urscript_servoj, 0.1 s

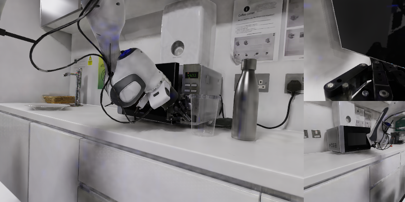R joints -30 17 23 -142 25 213 70, 624 -162 41, 75 -26 -61, 57 -20 79, 0. Camera -28 -469 131, 80 59 -4, 60 -80 5
servoj([-0.5255, 0.2961, 0.4088, -2.4714, 0.4363, 3.7132, 1.2286])
rq_move(255)

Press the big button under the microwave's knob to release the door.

servoj([-0.5245, 0.2715, 0.4129, -2.4835, 0.4381, 3.6878, 1.2289])
